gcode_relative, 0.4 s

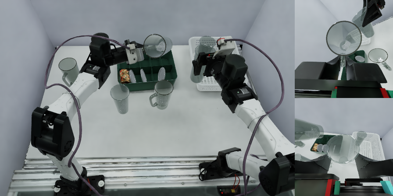R 372 -247 300, 98 14 -16, 13 -99 -6, 79. L 416 -17 346, 26 -96 -2, -71 -18 -68, 13. Camera -181 50 928, 53 -7 -84, -12 -99 1

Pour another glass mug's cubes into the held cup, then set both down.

T1 G91 G1 X-17.8 Y42.8 Z5.3 A1.3 B-1.0 C7.3 S75.8
T2 G91 G1 X14.1 Y-11.1 Z11.4 A-3.4 B-3.5 C0.8 S0.0
